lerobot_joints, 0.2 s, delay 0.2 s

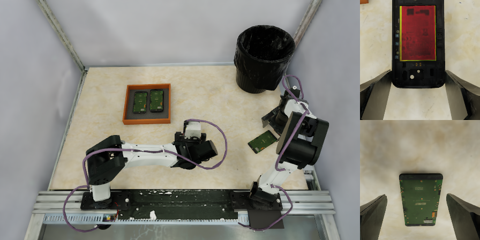R joints -22 102 65 -42 7 35, 300 -427 37, 11 -18 -98, -84 -54 0, 82. L joints -73 108 71 -29 -49 -58, 224 -47 84, 79 -4 -61, -6 -100 -2, 70. Camera -154 -39 966, 49 4 -87, 1 -100 -4
{"right_j1.pos": -21.8, "right_j2.pos": 102.0, "right_j3.pos": 64.6, "right_j4.pos": -41.6, "right_j5.pos": 7.1, "right_j6.pos": 34.6, "right_grip.pos": 96, "left_j1.pos": -72.7, "left_j2.pos": 108.2, "left_j3.pos": 70.9, "left_j4.pos": -29.1, "left_j5.pos": -48.6, "left_j6.pos": -57.9, "left_grip.pos": 82}

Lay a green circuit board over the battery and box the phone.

{"right_j1.pos": -22.0, "right_j2.pos": 104.1, "right_j3.pos": 61.1, "right_j4.pos": -37.3, "right_j5.pos": 7.5, "right_j6.pos": 34.5, "right_grip.pos": 95, "left_j1.pos": -72.7, "left_j2.pos": 108.2, "left_j3.pos": 70.9, "left_j4.pos": -29.0, "left_j5.pos": -48.6, "left_j6.pos": -57.9, "left_grip.pos": 67}
